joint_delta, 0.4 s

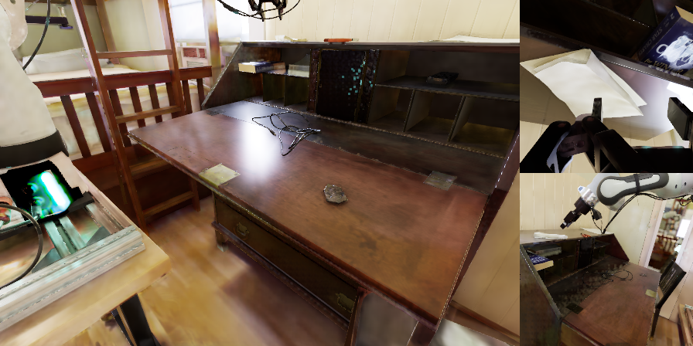R joints -25 24 32 -91 -6 149 -16, 808 49 327, 57 18 -80, -34 94 -4, 64. Camera -38 -641 274, 65 59 -48, 66 -75 -2

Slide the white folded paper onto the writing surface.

R471603548612573446306490
